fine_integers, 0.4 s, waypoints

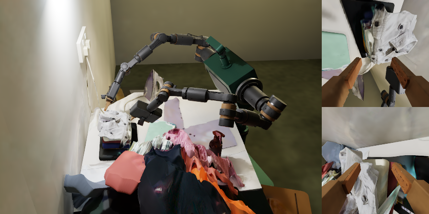R 762 -100 190, 59 52 -62, -5 -74 -67, 46. L 642 130 233, 34 -53 -77, 85 -18 50, 44. Camera 996 1472 1264, -28 -77 -56, -94 34 0
76235,-10031,18977,-23225,3474,-7304,4599,64160,12986,23290,20070,14169,-409,4394

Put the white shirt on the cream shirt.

74973,-10994,21089,-23227,3471,-7307,4612,64160,12986,23290,20073,14176,-418,4438
